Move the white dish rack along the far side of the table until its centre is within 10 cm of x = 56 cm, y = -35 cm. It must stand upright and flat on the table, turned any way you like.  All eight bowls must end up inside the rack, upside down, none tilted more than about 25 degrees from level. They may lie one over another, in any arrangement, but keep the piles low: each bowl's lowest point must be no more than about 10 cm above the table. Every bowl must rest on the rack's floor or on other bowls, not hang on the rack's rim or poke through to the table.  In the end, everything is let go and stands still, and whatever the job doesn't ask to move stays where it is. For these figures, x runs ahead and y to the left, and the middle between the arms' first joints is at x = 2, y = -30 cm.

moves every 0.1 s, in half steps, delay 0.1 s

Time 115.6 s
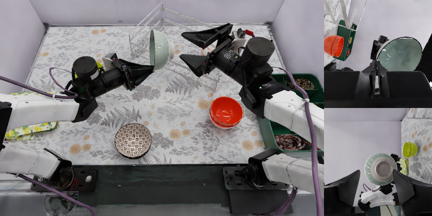C560 R514603364432501573501600499073 L493622357583505556484407532003

R501488502502502506500 L500458493519502489497
R501488502502502506500 L498464497518500491497
R501490502 L497470499514498493497
R501494502 L497478499511498495497
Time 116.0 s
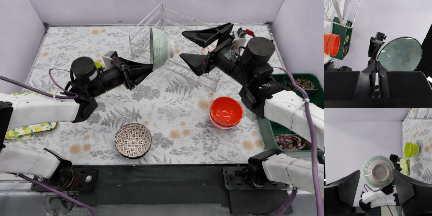C560 R514602364432500574499600500073 L494618356584499554481406528003

L498486501507498496497
L499494503
hold
R499504498 L499504503
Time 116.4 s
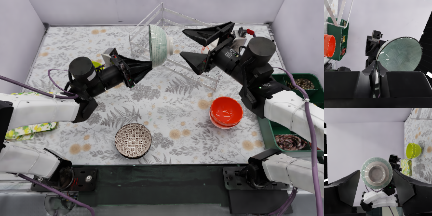C560 R514601364433498574497600500073 L494616356584494554478405523003

R499504498 L499506503
R499504498 L499506503
R500504500 L499504503
R500504500
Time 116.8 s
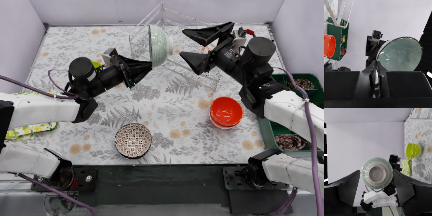C560 R514601364433498574497600500073 L493616356584494554478405524003

R500504500
R500504500
R474504493496492501500
R446504488494484502500
R439502488496484501496
R448490491499490503500
R474480498
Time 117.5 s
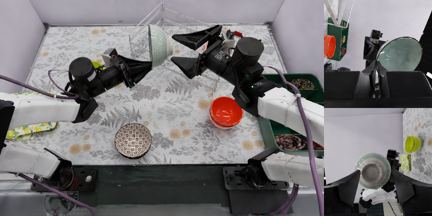C560 R506605362427502569499600495072 L493616356584494555478405524003

R491476501505502504500
R496478501505500504488
R497482499504498502488
R497486499504498502491
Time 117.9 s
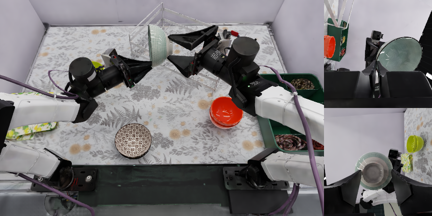C560 R505603362428501569497600496063 L493616357583494555478406524003

R496492498
R496492498
R496492498
R499494498501498502460
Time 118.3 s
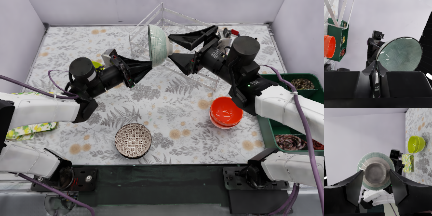C560 R505602362428500569497600497058 L493616357583495555478406524003

R499496498500500500460
R498498497500498500460
R497496495500498500460 L504500495
R497496495501498502460 L504500495
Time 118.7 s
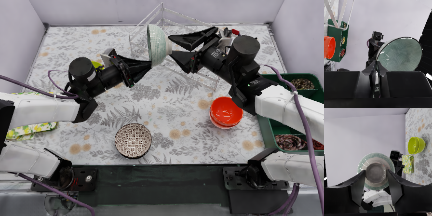C560 R505602363429500570497600497048 L493616357583494556477406524003

R497496495501498502460 L502500496
R497496495 L502500496
R497496495 L502500496
R497496495 L502500496
R497498495 L502500496
R498498497 L502500496
R498498497 L502500496
R498498497 L502500496
R498498497 L502500496
R498498497 L502500496
R498498497 L502500496
R498498497
R498498497
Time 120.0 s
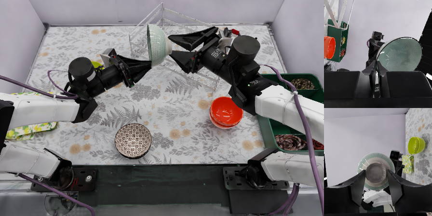C560 R505602363429500570497600497048 L493616357583494556477406524003

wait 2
L503500498499502503524
L503500498499502503524
L502502499498502501520
R513498513 L495502511
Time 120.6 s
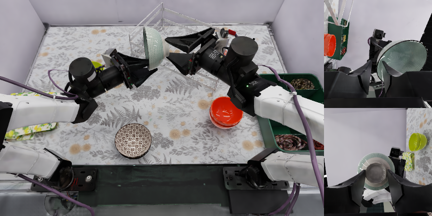C560 R502602360426500567497600497048 L494616355585495553479405524025

R517498518500508500490 L493502514497494499500
R516498516500508500490 L494502516497494499500
R514498514500508500490 L493502514497494499500
R523498513 L481504511497494499505
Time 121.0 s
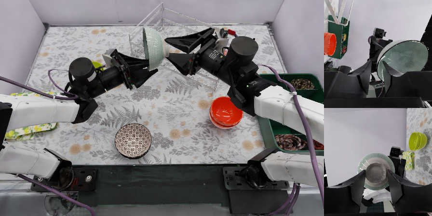C560 R503602361426500567497600497048 L494616355585495553479405524025

R532498508 L467506508497496499505
R557506527504502481490 L466514496502498511511
R572514539507500459490 L472520480507502522508
R575522551509496438490 L518532462516508545506
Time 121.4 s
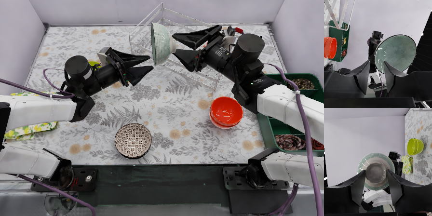C560 R510603366430502571499600497048 L490616358583495556480405522034

R566522555512492425490 L557544459521510563500
R557538553508488415490 L589556464522512579500
R557564553501488408490 L598556473526508586500
R565578553497490406490 L589564481529502589500
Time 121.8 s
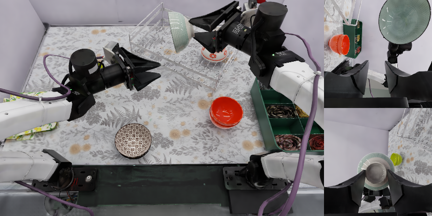C560 R522600378435515575530595506048 L499616350587509549505401511037

R569578552497490406490 L582578486527498595500
R572574550500492406490 L580588490527496598500
R578568551501494405490 L575586490530496598500
R583564552501496405490 L568580490531496597500
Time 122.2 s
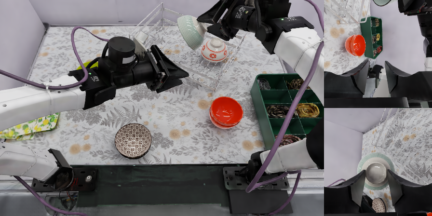C560 R531606390446538575565575509048 L516619346581534548542409494037

R590558555501498405490 L564574491533496596500
R594556557503498404490 L562570492535496595500
R597554558503498404490 L559568491536498596500
R591558567502500410490 L545590496530498595500
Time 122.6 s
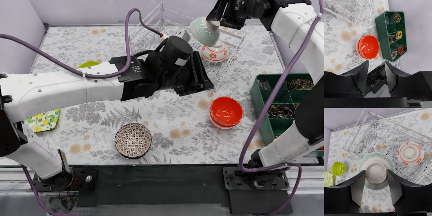C560 R542612402465553577590542512048 L533625342565555552573435479037

R583558577501500415490 L530612502525496591500
R557560575499500438490 L497630509515494577500
R532560570497498456490 L474632515506492563500
R515544548497498473490 L464598515503494544500
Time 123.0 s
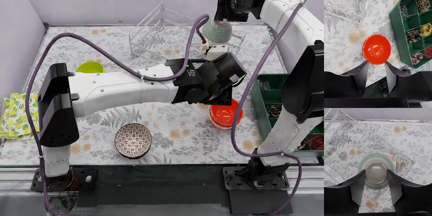C560 R552622415485560578599510512048 L543639341543570557590467472037

R506522537502496484490 L474558515503494527500
R502496521505496489490 L485522513504496514500
R501482512507496493490 L489508512506496508500
R500478507507498493490 L491506511506496508500
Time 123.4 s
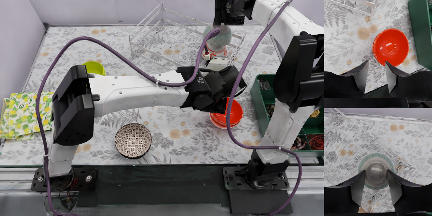C560 R553628420488563576599504512048 L540649341534575556594479473037

R501484504504498492490 L491508508506496508500
R501486502503498493490 L491508508506496508500
R498488501503498493490 L489510509504496507500
R500490500501498494490 L491512508503496508500
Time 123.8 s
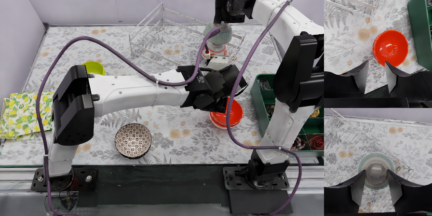C560 R553627421489562578599503512048 L540648342533575557594480473037

R499496498 L492508506502498506500
L497506502
R501504494
R500510493
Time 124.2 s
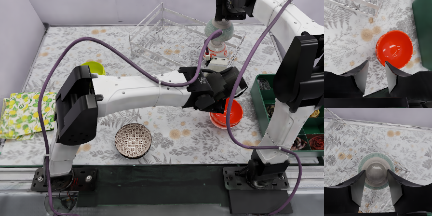C560 R554625422490560579599500512048 L539650343530575559595483474037

R500510493
R498510494
R499506496
R499506498
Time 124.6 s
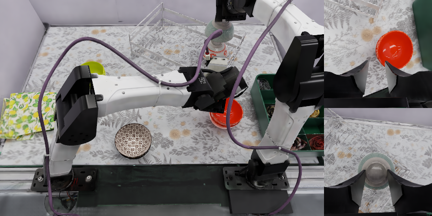C560 R554625421490561578599500512048 L539650343530575559595483474037

R499504498
R497504499
hold
R497522499 L508512509496498501500
R494540499497500499490 L513524520491498501500
R494570499496500498490 L517534522489496502500
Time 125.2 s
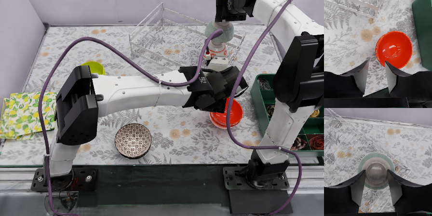C560 R554626421490562578599500512048 L540650343530575559595483474037

R493596500 L511544519488496503500
R492598503 L504540509489498505500
R494590509 L506532501489500502500
R496562512 L506524498491500501500
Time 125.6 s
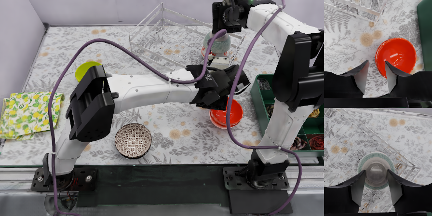C560 R553639419491566575599500513048 L541655347526577557596485476037

R496540515508500502490 L507522500493500500500
R497522509506500501490 L504518499493500500489
R496514508 L502514499494500499489
R498510504 L501508497494500499492
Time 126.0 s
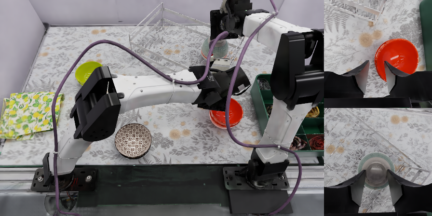C560 R553645420491565575599499513048 L542658348525578557596486476031

R497510502 L501504497
R497510502 L501506497
R498512501 L501504497
R498512501 L501504497496500498490
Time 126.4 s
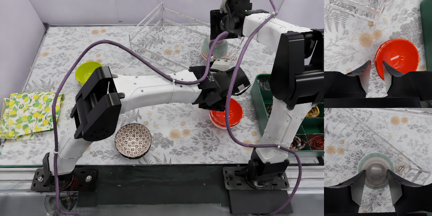C560 R553645421491564576599499513048 L542658348526579556596486476027

R499510498 L501504497496500498490
R500504500 L501504497497500499493
L501504497
hold
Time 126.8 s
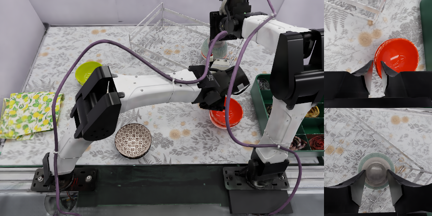C560 R553647421491564576599499513048 L542658348526579555596485476018

hold
R499500498500498500526 L499502498500498500482
R499500498500498500526 L497502499500498500482
R499500498500500500525 L497502499500500500490
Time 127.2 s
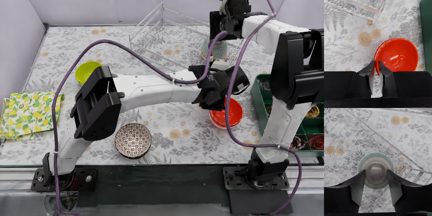C560 R553646421491563577599499513059 L543658347526580555596484477007

R500504493 L497502499500500500495
R501508490 L499502498500500500495
R501508490 L499502498501500502495
R502508492
R502508492
R502508492
R502506492
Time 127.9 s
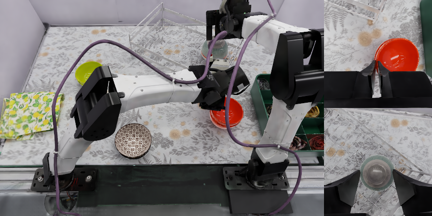C560 R553646422491562578599499513073 L543658347526580555596484477005

R501506494
R499504496
R501502497
L497502502
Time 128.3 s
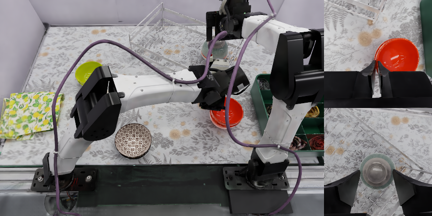C560 R553647421491564576599499513073 L543658347526580555596484477005

hold
R501496502
R501496502
R501496502
R501496502
R501496502
R501496502
R502472499 L499482503502500496495
R502446496 L499460503503500493495
R506400477 L501416502508500483495
